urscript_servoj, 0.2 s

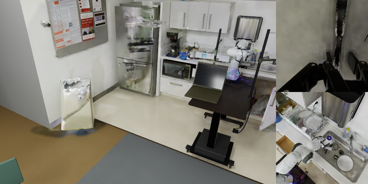R joints -7 69 1 -75 4 149 -30, 722 -79 -130, 8 3 -100, -31 95 1, 35. Camera -3036 -241 1180, 76 45 -46, 51 -86 0
servoj([-0.1254, 1.2017, 0.0169, -1.3146, 0.0696, 2.6065, -0.5173])
rq_move(155)

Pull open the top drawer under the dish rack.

servoj([-0.1258, 1.1963, 0.0171, -1.3248, 0.0700, 2.6115, -0.5181])
rq_move(254)
